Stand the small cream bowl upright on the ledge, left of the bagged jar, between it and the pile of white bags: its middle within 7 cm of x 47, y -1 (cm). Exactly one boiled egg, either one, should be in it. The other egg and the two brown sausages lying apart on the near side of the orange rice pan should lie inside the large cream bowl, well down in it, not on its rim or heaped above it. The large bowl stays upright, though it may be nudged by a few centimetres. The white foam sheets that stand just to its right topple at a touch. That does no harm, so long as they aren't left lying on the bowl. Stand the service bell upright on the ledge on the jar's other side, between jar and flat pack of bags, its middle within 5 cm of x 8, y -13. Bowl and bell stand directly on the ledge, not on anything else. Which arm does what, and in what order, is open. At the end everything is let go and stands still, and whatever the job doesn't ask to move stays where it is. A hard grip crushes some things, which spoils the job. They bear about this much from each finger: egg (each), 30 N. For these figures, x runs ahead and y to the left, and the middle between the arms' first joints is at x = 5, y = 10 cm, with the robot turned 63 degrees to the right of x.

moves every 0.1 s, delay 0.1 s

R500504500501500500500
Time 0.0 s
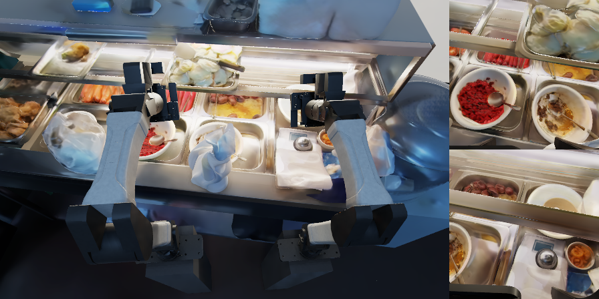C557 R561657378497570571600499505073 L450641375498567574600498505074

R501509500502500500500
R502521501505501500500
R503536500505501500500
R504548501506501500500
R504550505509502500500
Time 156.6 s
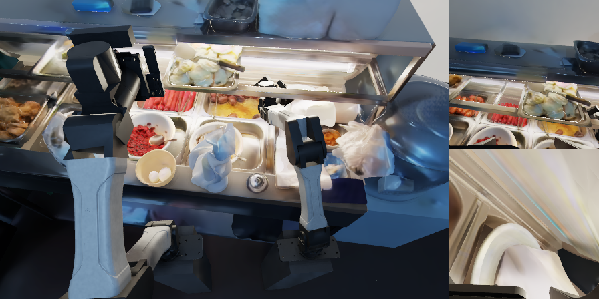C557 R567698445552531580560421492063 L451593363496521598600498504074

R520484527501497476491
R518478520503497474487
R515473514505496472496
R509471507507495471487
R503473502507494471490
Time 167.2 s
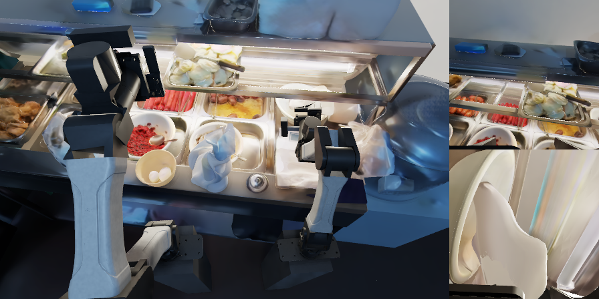C557 R593689425523506597480403511070 L451593363496521598600498504074

R482502508498493499500
R482504508498494500500
R482504507498494500500
R482504507498494500500
R484505507498494501500
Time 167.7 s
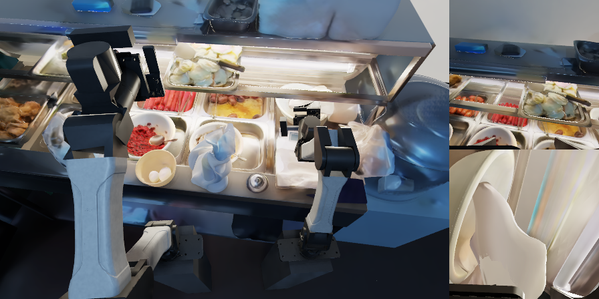C557 R592688425523506597477403511070 L451593363496521598600498504074

R487505506498495501500
R490506504498496502500
R491507504498496502500
R491507504498496502500
R491507504498496502500
R491507504498496502500
R491507504498496502500
R491507504498496502500
R491507504498496502500
R491507504498496502500
R491507504498496502500
R491507504498496502500
R491507504498496502500
R491507504498496502500
R491508504498496502500
R491507504498496502500
R491507503498496502500
R491508503498496502500
R491508504498496502500
R491508504498496502500
R491508503497496502500
R492508503497496502500
R491508503497496502500
R491508503497496502500
R492508503497496502500
R491508503497496502500
R492508503497496502500
R491509502498497503500
R490510500498498504500
R489512497498500507500
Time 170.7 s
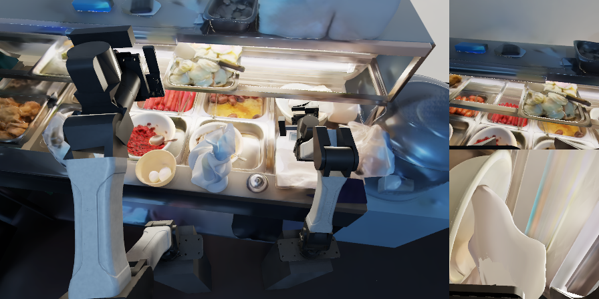C557 R591687426521505598476403510070 L451593363496521598600498504074

R489514493498503510500
R493517487498507512500
R504518480498512513500
R512519474498515513500
R516522469497517512500
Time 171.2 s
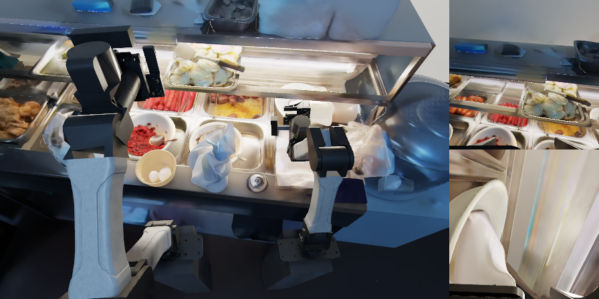C557 R581689427517506598485401508070 L451593363496521598600498504074

R517521467498517512500
R516518468499518512500
R518513466500519512500
R520509464501520512500
R525506461501522511500
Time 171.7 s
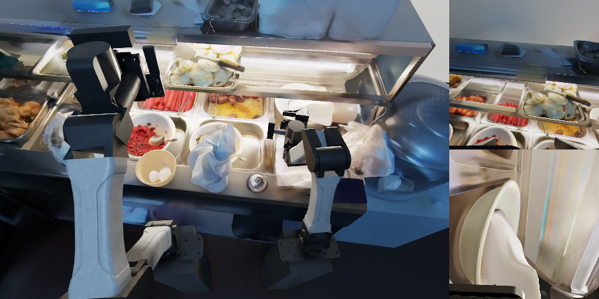C557 R581697421525512596498401513070 L451593363496521598600498504074

R527499462502522510500
R527493465503521508500
R526489467503519507500
R524491469503518506500
R522493470501516505500
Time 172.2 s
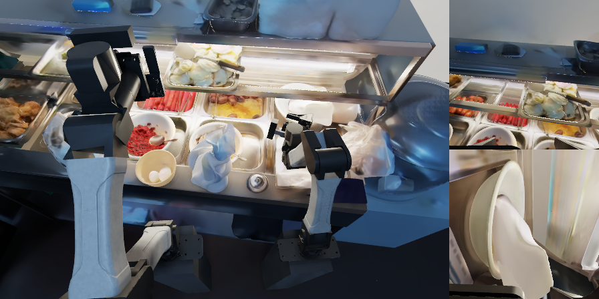C557 R584699414537514592509401512070 L451593363496521598600498504074

R521495470501516505500
R519496472500514504500
R518495472501514503500
R518494472501514503500
R517494474500513503500
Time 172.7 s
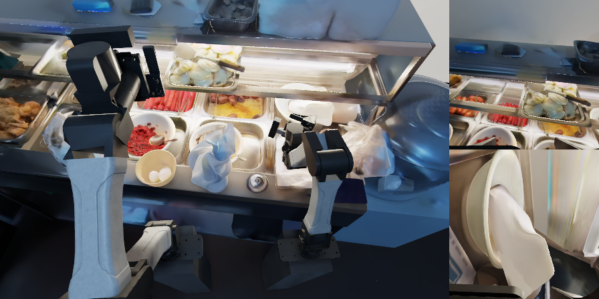C557 R587699411543515589514402510070 L451593363496521598600498504074

R516493476500511502500
R515493478501510501500
R514493479501509501500
R514494479501509501500
R514494480501509501500
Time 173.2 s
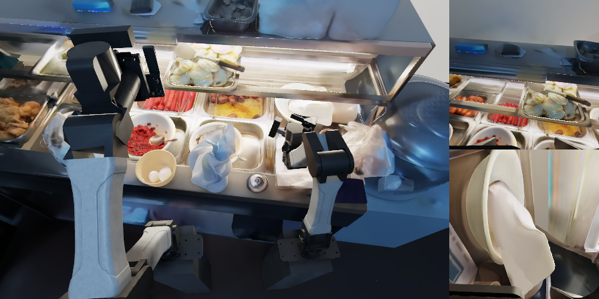C557 R587698410546516588516402510070 L451593363496521598600498504074

R513494483501508501500
R510495489501507500500
R506498493500504500500
R504501496
R502502498
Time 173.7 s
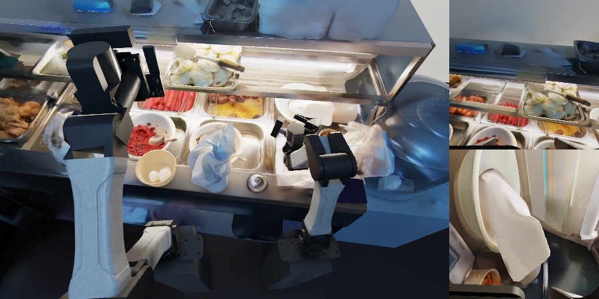C557 R590696406551516584517402508070 L451593363496521598600498504074

hold
hold
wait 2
R504500501499501499500
R508501501498503498500
R516502502496506496500
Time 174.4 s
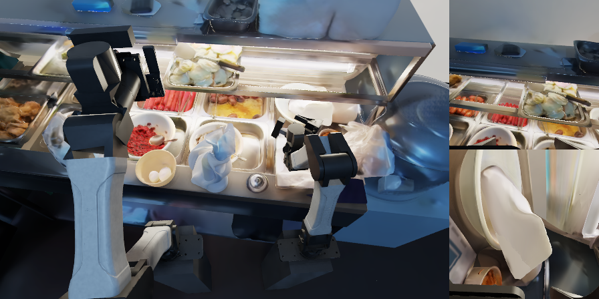C557 R591697405552516584517402509070 L451593363496521598600498504074

R522503504494509494500
R518502506495508494500
R516504510493507493500
R513511511491506492500
R514515511489506492500
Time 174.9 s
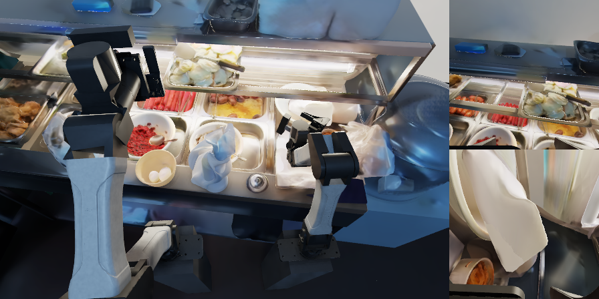C557 R597695405560515578514401508070 L451593363496521598600498504074

R511514509490505493500
R509512509491504493500
R507510510492503493500
R508511512492502493500
R508511511491502494500
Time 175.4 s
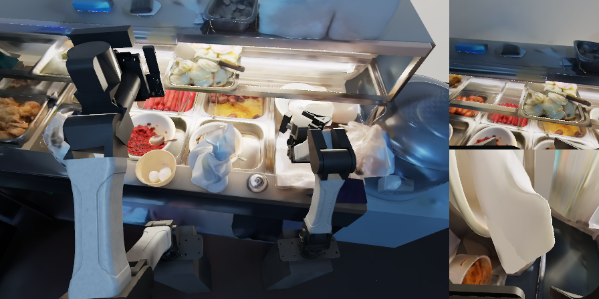C557 R601696407566516574508401514070 L451593363496521598600498504074

R508511511492502494500
R507511511492502494500
R504511510493502495500
R502511508494501496500
R501510506495501497500
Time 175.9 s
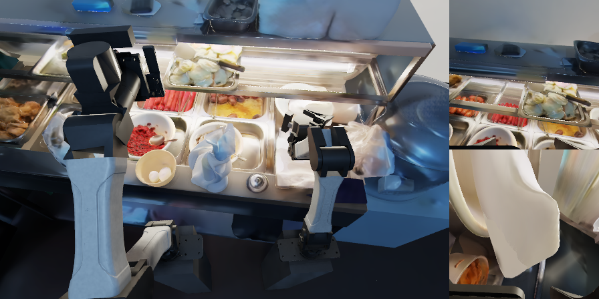C557 R604697409568516571504402518070 L451593363496521598600498504074

R501510506496500498500
R501510507496500498500
R500510507496500498500
R500509506496500498500
R500506503497500499500
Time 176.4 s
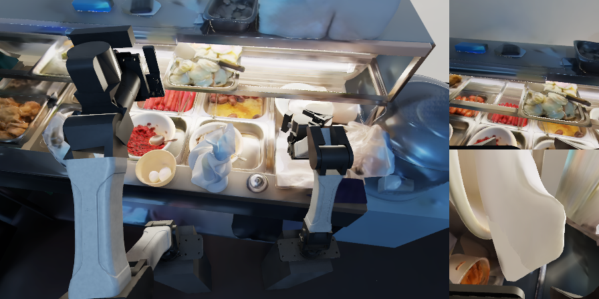C557 R604698410569517570503402521070 L451593363496521598600498504074

R500502501
hold
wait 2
R500500502501499499500
R500500504500497499500
R500500508500494498500
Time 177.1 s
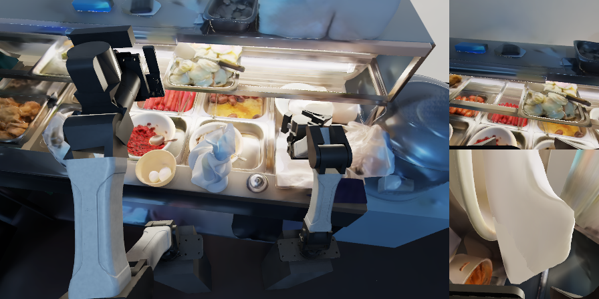C557 R604700411569518570502403523070 L451593363496521598600498504074

R500498512501491498500
R500497517502488497500
R499496520503485496500
R497493522505483496500
R495490523507482496500
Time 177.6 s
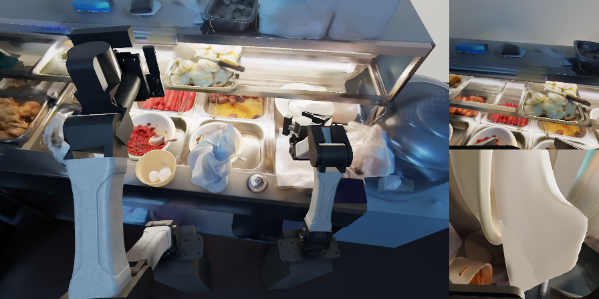C557 R605701413564518574496404527070 L451593363496521598600498504074

R492488523509481497500
R490487522510481498500
R489486520511481498500
R489485518511481498500
R489484516511482499500
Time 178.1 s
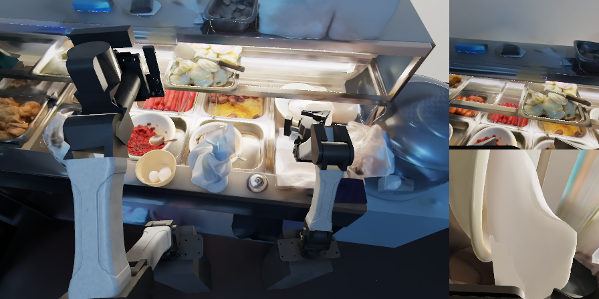C557 R605700420551512585490402520070 L451593363496521598600498504074

R487484515511482499500
R485484514511482500500
R483485513511482500500
R484485511510483500500
R484486510509483501500
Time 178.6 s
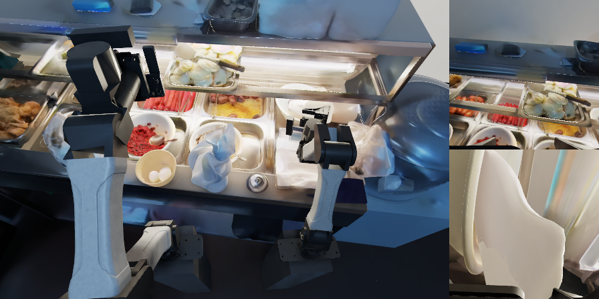C557 R604696424538505592489401510070 L451593363496521598600498504074

R485488508508485501500
R485490506507487501500
R486493504506490501500
R488495503505492501500
R490497502504494502500
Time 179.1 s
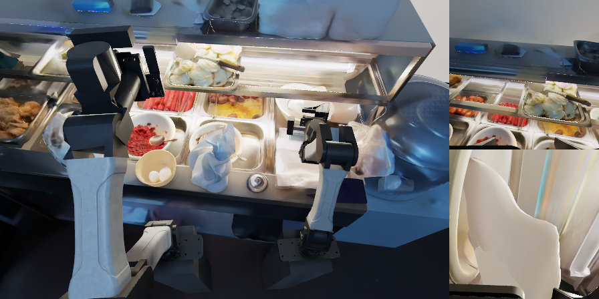C557 R603694426529500596488401503070 L451593363496521598600498504074

R491498501503494502500
R491498501503494502500
R492499500503495502500
R494500499502497501500
R496501499
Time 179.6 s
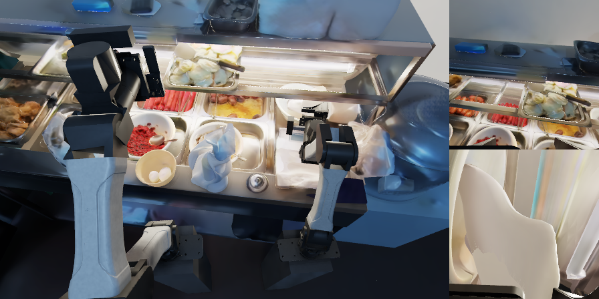C557 R601692427525497597489401500070 L451593363496521598600498504074

R498502499
R499502499
hold
hold
hold
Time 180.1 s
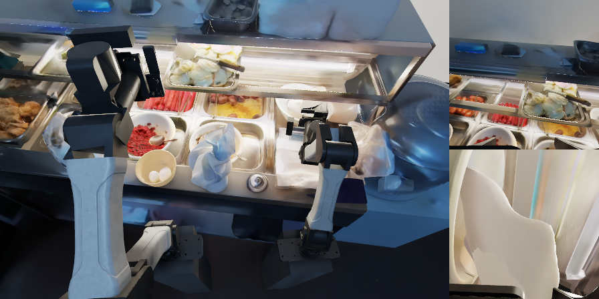C557 R600693427524497597489401499070 L451593363496521598600498504074

hold
R501500499499501500495
R501500499499501500495
R502500499499501500492
R501502500499500500492
R501502500499500500495
R500502500498500500492
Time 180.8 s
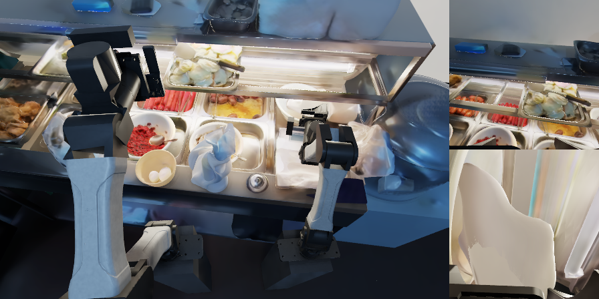C557 R601692426524495597489401498054 L451593363496521598600498504074

R500504501498500500492
R500504501498500500492
R498505502498499500492
R498502501499499500492
R498502501499499500492
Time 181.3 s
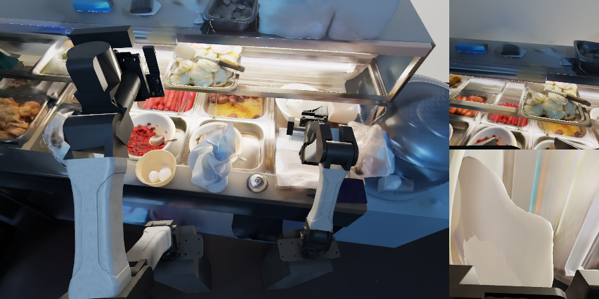C557 R602692426526495597489401498033 L451593363496521598600498504074

R497504502498498500492
R498500501499499500492
R497504502498499500492
R498502501499499500492
R499498500501500500492
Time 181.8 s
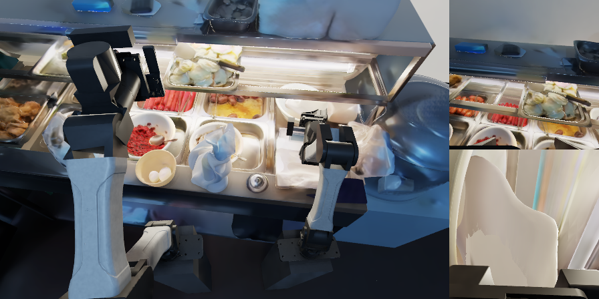C557 R601693426525496597489401499015 L451593363496521598600498504074

R499502501499499500495
R499500500500500500493
R499499500500500500495
hold
hold
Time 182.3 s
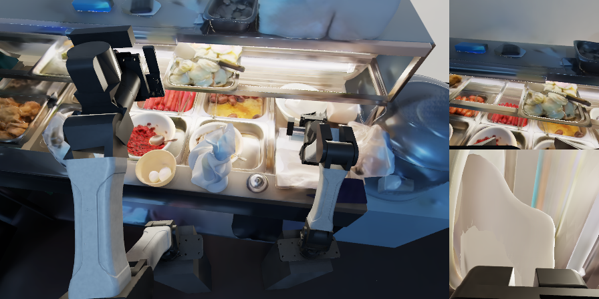C557 R601693426524496597489401499001 L451593363496521598600498504074

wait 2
R499498500
R499498500
R500497500
R500497500
R500498500
R501497500
R501498500
R501498500
R501498500
R501498500
R501498500
R500498500
R501498500
R501498500
R502499499500501500500
R504500497499503501500
R508502493498506502500
R513504490496510503500
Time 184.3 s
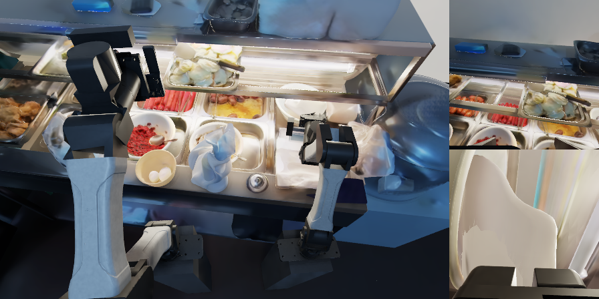C557 R601694426524498597489401500000 L451593363496521598600498504074

R516508487493512505500
R519510485491514507500
R516512489488512508500
R514511492488510509500
R511509495489507508500
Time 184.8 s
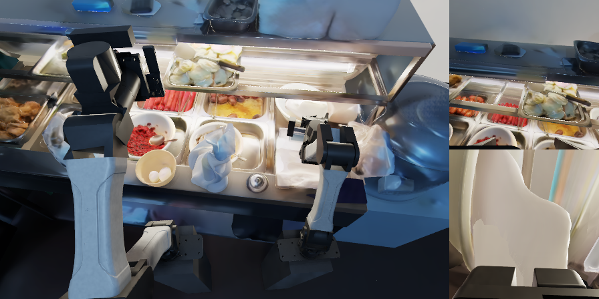C557 R605699423534510593494401512000 L451593363496521598600498504074

R509506497491506508500
R509501500493505507500
R510495502495505506500
R510490502497505505500
R510488502498505505500
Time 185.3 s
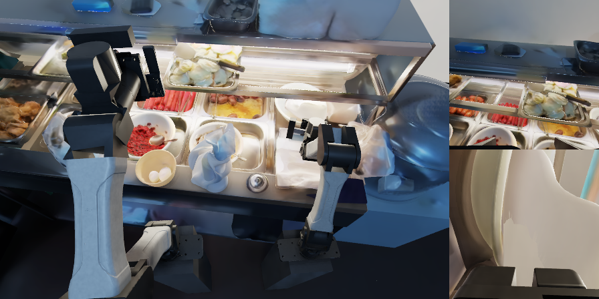C557 R606707422536528589502404529000 L451593363496521598600498504074

R511488501498505504500
R511485501500504503500
R510483501502504502500
R508480501504504501500
R508478502505504501500
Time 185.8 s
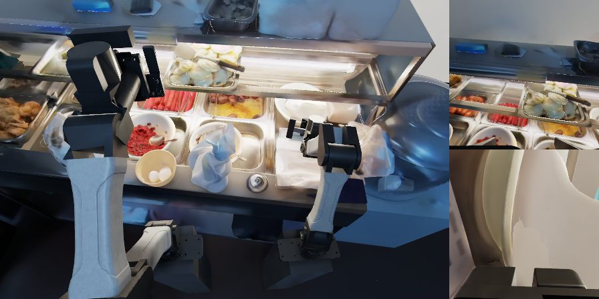C557 R606710422535535587506407536000 L451593363496521598600498504074

R509476503506504500500
R510475503506504500500
R508477503506503500500
R507484501504502500500
R506494499
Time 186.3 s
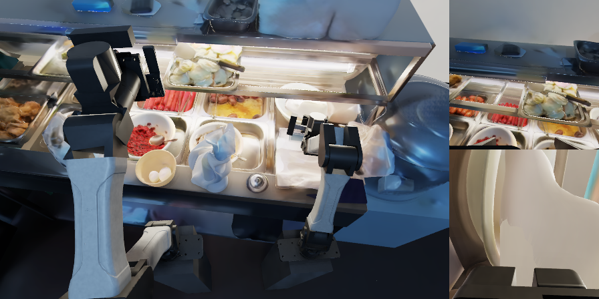C557 R606705423536532587507406532000 L451593363496521598600498504074

R504500499
R502501500
hold
hold
R499502500
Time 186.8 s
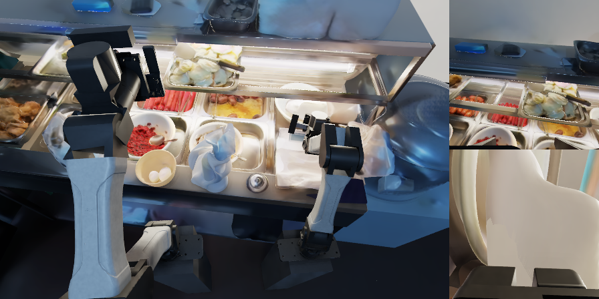C557 R608704423538531587508405531000 L451593363496521598600498504074

R499503500
R499502500
R498503499500500501500
R496504498500501501500
R491506495502502504500
R487509493503503506500
R484511490504504508500
R478514488505503509500
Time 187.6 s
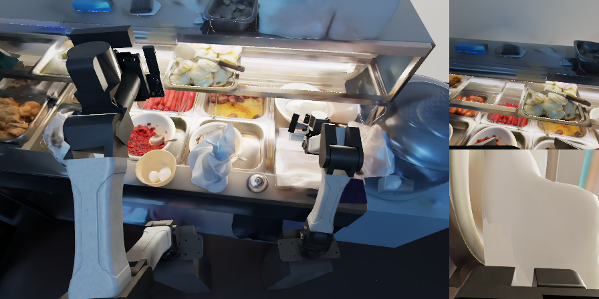C557 R608704422539531586512405529000 L451593363496521598600498504074

R477513488506503509500
R477510489507504509500
R482500496508504507500
R486493501508503505500
R490489504508503503500
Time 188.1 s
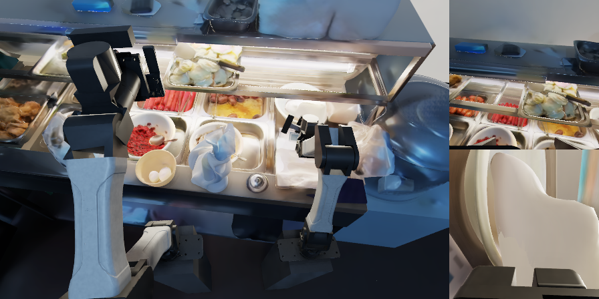C557 R601708420540531586523406524000 L451593363496521598600498504074

R492485507507502501500
R491481511508502500500
R491478514509501500500
R488479515508500500500
R485482513508499501500
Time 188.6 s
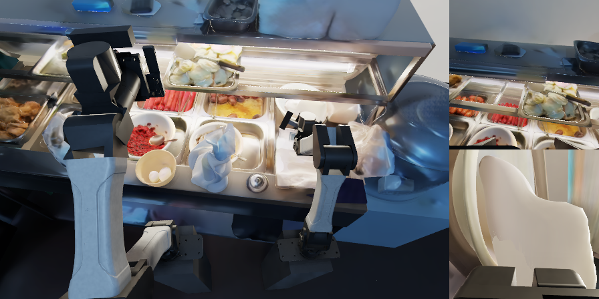C557 R600704422543527586525405518000 L451593363496521598600498504074

R481484512507498501500
R478486511507497502500
R476486511508496502500
R475485511508496502500
R476484511509496502500
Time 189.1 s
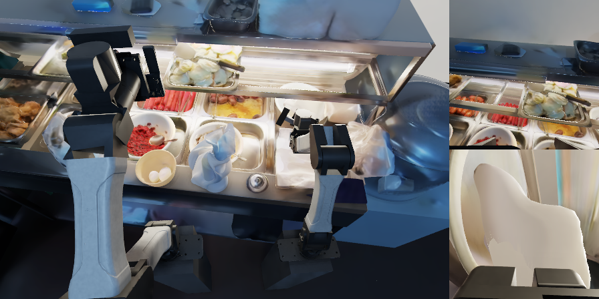C557 R595702424543524587526404514000 L451593363496521598600498504074

R477482510509497502500
R478481510510497502500
R479481509510498502500
R479480508510498503500
R480479507510498503500
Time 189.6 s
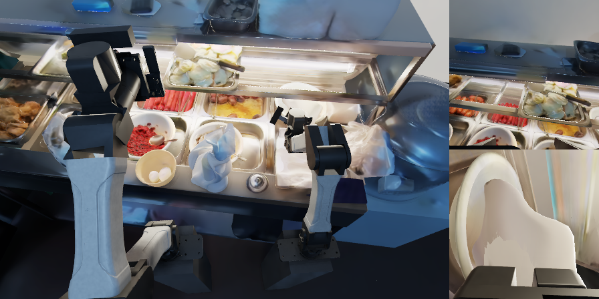C557 R588700426540522589528405511000 L451593363496521598600498504074

R481479507510499502500
R483479506510499502500
R485478506510499502500
R485479506510499502500
R486478506510499502500
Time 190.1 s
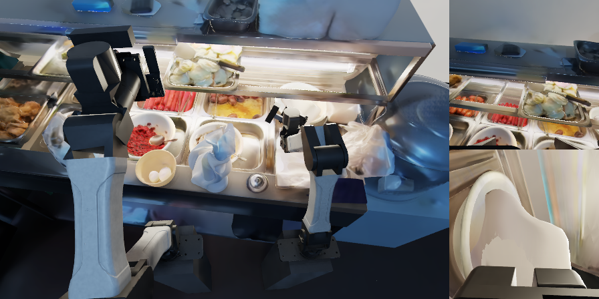C557 R583699427539520590530405508000 L451593363496521598600498504074

R485477507510499502500
R486478506510499501500
R488479506510499501500
R490481505509499501500
R492483504508499501500
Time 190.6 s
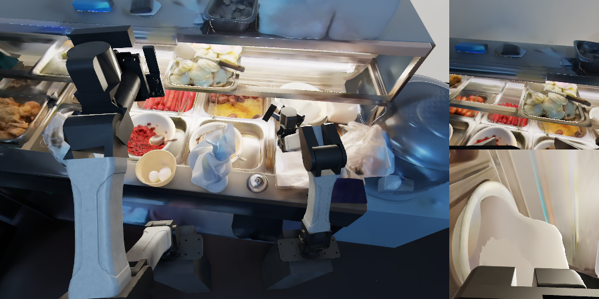C557 R580697428538517591531405505000 L451593363496521598600498504074

R493484504507499501500
R493485504507499501500
R493485504507499500500
R494486503506499500500
R496490502504499500500
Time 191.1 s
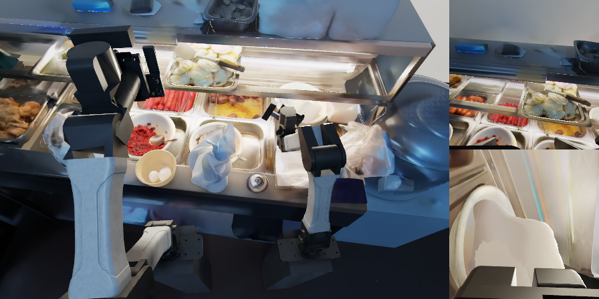C557 R579695428538514592532405501000 L451593363496521598600498504074

R499494501
R500497500
R500498500
hold
hold
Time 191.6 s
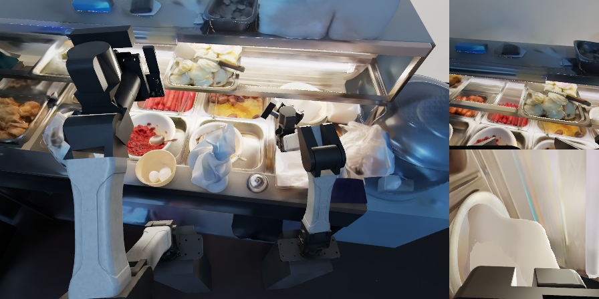C557 R578693429537511592532405498000 L451593363496521598600498504074

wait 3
R500502499
R500502498
R499505494
R499507491
R498511487
R497516482499499500500
R497520479
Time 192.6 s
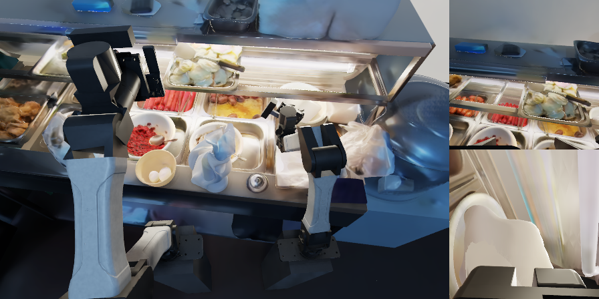C557 R578692428537509592533406496000 L451593363496521598600498504074

R497521478497498500500
R496517477498497499500
R495515476499496499500
R493515475499495499500
R491514475499494499500
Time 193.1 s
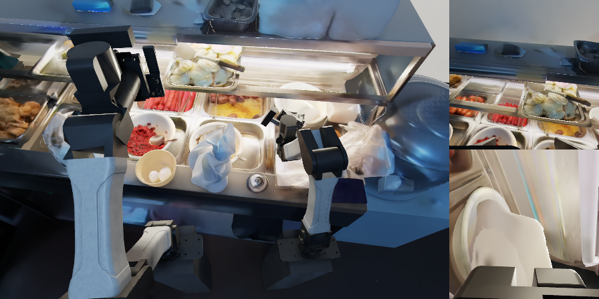C557 R578694420536508593533406496000 L451593363496521598600498504074

R488513474499493498500
R485511473499492498500
R482509475499492499500
R482507477499492499500
R484507482499493499500
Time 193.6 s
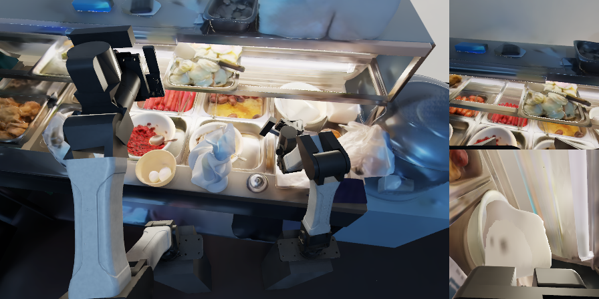C557 R574695411531506595533406495000 L451593363496521598600498504074

R486509484498494500500
R488511486497494500500
R490513487496495500500
R490514488496495500500
R491515489496496499500
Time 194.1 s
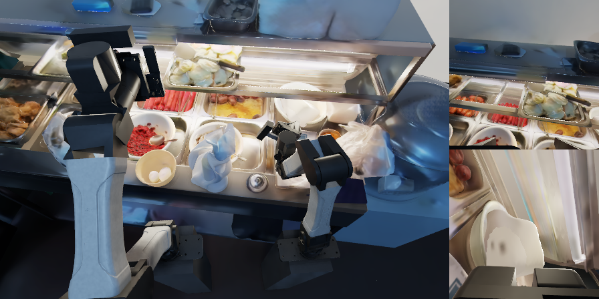C557 R570692408526503597534406493000 L451593363496521598600498504074

R491517488495496500500
R491516488495496500500
R494516489495496500500
R497516491495497500500
R498518492495498500500
